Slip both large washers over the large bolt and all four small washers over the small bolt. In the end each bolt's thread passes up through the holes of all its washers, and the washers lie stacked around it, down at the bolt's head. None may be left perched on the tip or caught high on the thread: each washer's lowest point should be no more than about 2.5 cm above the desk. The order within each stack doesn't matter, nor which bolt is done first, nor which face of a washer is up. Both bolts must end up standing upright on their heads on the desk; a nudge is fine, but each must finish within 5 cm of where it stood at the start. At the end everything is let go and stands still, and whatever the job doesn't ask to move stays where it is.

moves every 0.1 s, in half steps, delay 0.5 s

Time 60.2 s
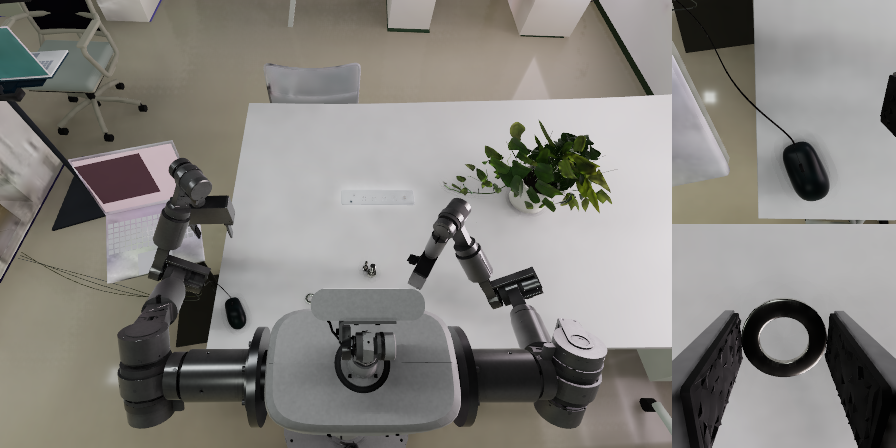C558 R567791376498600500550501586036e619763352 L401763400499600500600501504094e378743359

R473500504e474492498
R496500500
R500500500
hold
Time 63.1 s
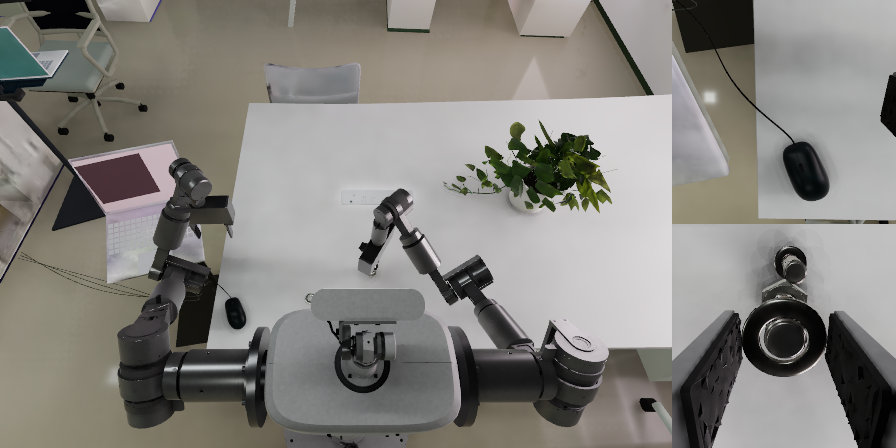C558 R530796389500600501549499587036e584758353 L401763400499600500600501504094e378743359

R503504499
hold
hold
hold
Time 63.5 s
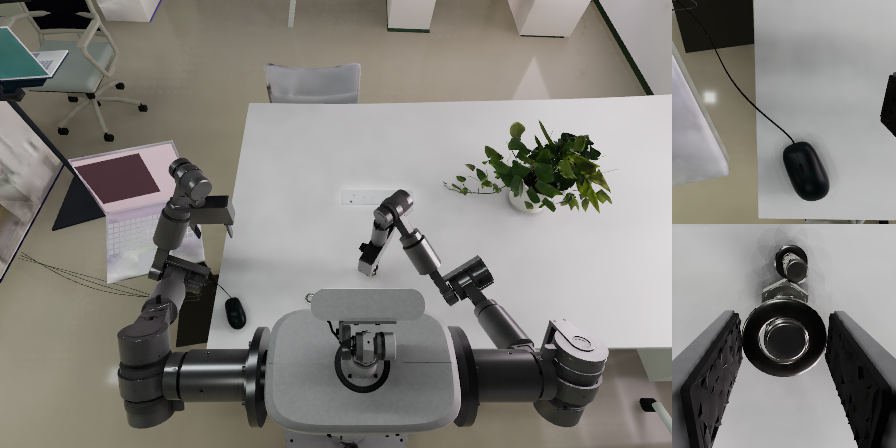C558 R530797389500600501549499587036e584758353 L401763400499600500600501504094e378743359

hold
R499506502
R497510501
R498516499
R500522500502500501490
R500526500
R500526500
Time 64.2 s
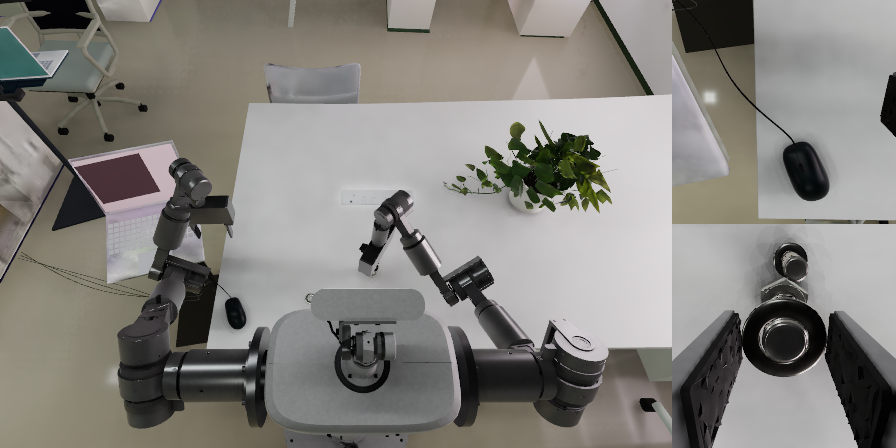C558 R531798389500600501549499587036e585759353 L401763400499600500600501504094e378743359

R500524500502500501490
R500524500
R501520498
R500512500
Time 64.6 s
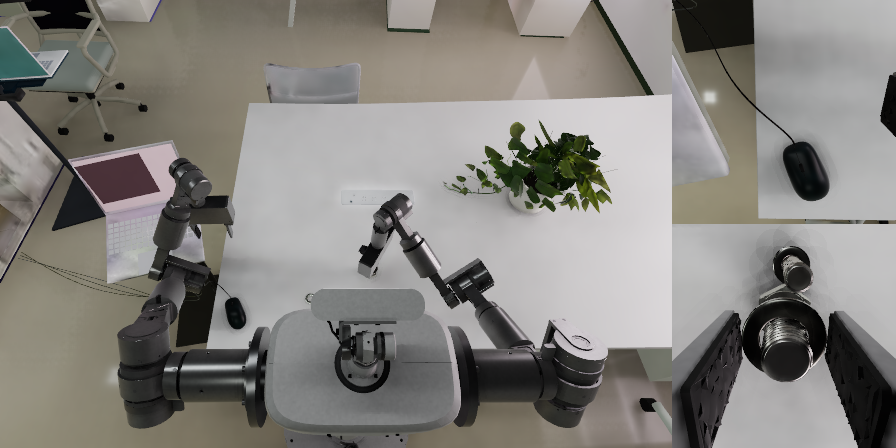C558 R530801389500600502549499587036e585760351 L401763400499600500600501504094e378743359

R500506500502500501524
R500502500502500501524
R500500500500500500518
hold
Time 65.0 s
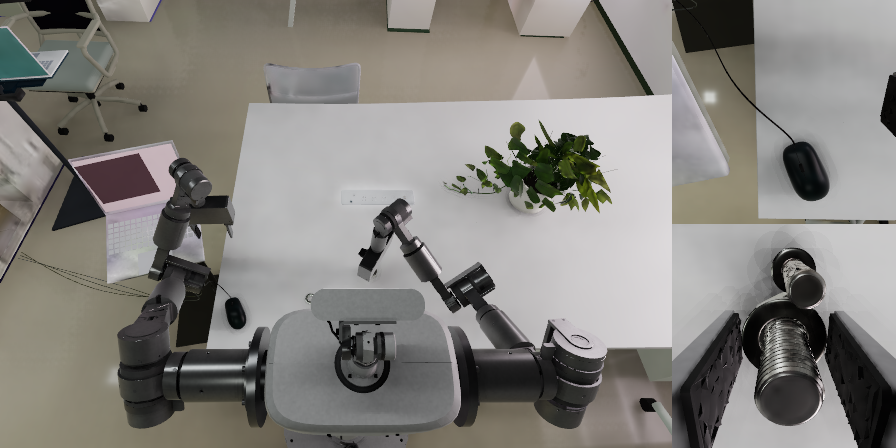C558 R530806389499600503549498587036e586763349 L401763400499600500600501504094e378743359

hold
hold
R500476500
R500450500
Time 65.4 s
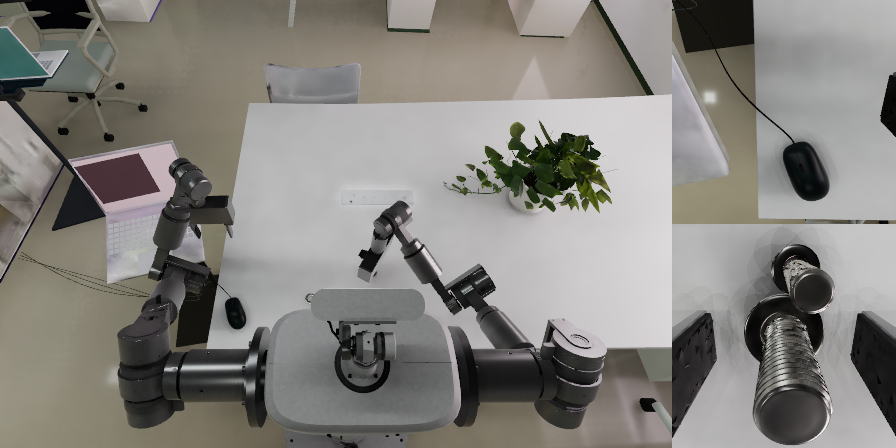C558 R530808389499600503549498587059e587763348 L401763400499600500600501504094e378743359

R501438503
R500438500
R481444493
R464450486
R474472489
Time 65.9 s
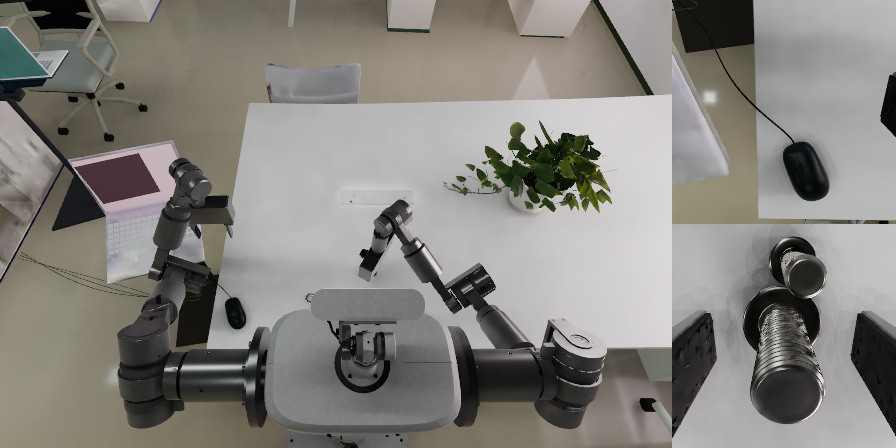C558 R531806389500600503549498587059e587763349 L401763400499600500600501504094e378743359

R491492495
R500500500
hold
R484504496500498500500e494498499
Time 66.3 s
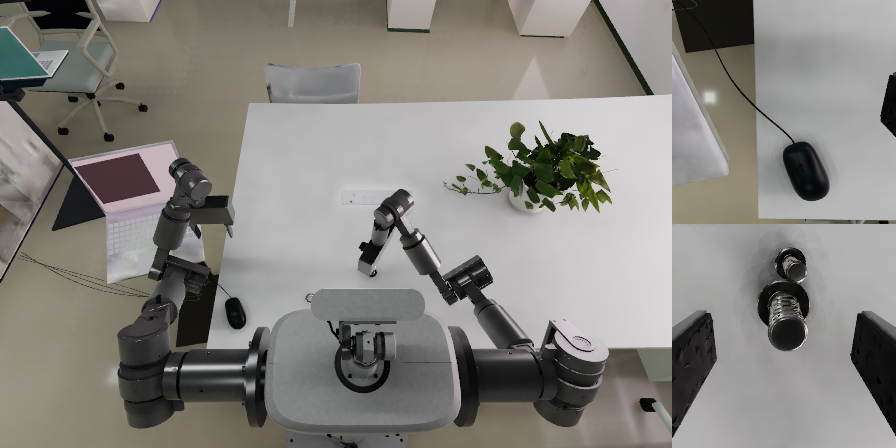C558 R529793389500600503549497587059e583757353 L401763400499600500600501504094e378743359

R440518485501488503500e479494496
R389536471503476508500e462492492
R353548450504468511500e448488487
R339558432503466513500e440484485
R345560426501470512500e441482484
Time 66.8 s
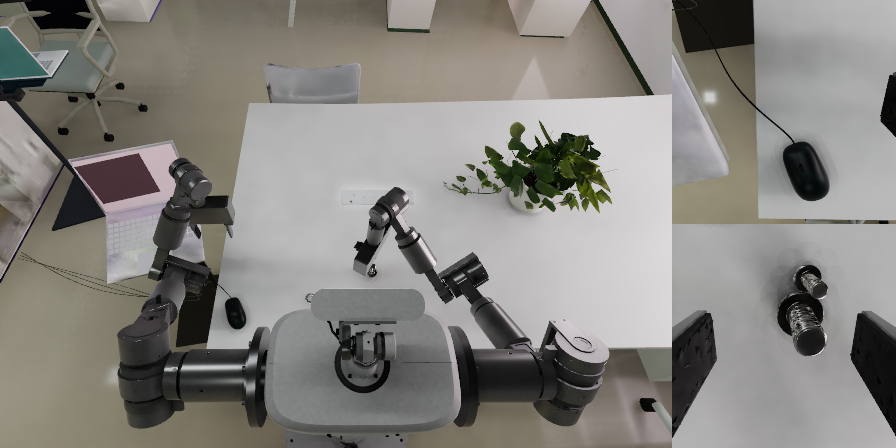C558 R526790387500600503549497587059e579755354 L401763400499600500600501504094e378743359

R368554429502476510500e446482484
R400542440500482509500e457486487
R440528463500490504500e475490492
R476510486e488496496
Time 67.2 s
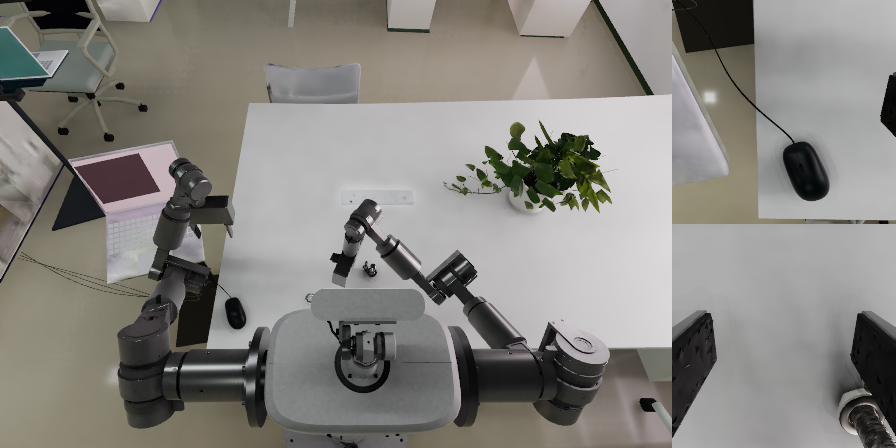C558 R502799380493600505533498594059e572754352 L401763400499600500600501504094e378743359

R496500498
Re501506494
Re499506493
hold
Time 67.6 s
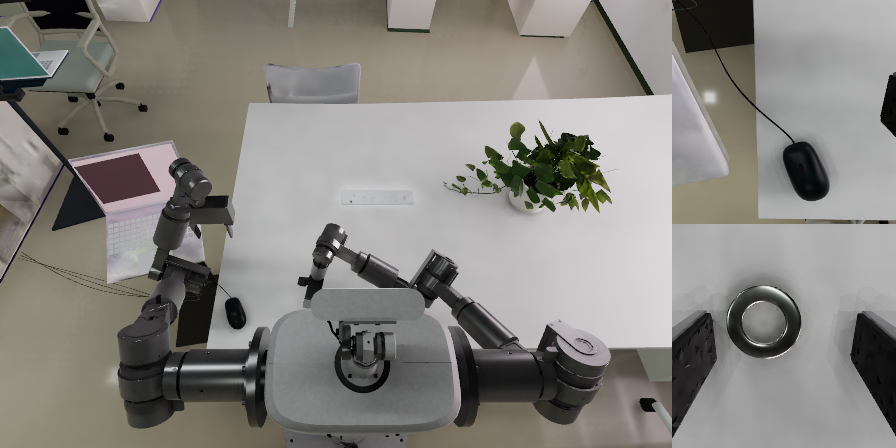C558 R478809367486599503518499598059e562751349 L401763400499600500600501504094e378743359

hold
hold
R500502500
R500504500
